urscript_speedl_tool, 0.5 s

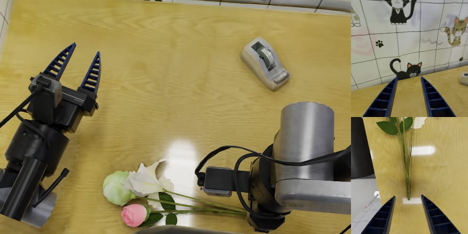R 142 802 90, -8 99 -7, 15 8 99, 49. L -167 730 350, 37 0 93, 93 0 -37, 44. Camera 920, 0 95 30, 100 0 0

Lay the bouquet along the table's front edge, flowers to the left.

halt
